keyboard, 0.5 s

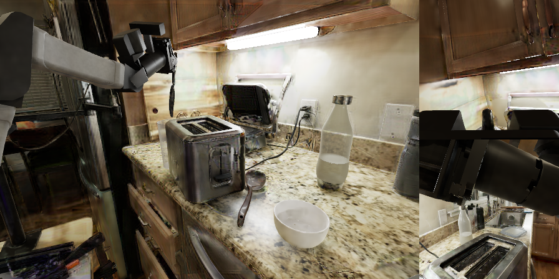R -124 -46 752, 34 -39 86, 94 14 -31, 14. Camera 341, -1 30 95, 100 3 0

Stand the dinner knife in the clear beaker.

> a20 f67 s10 l3 x14
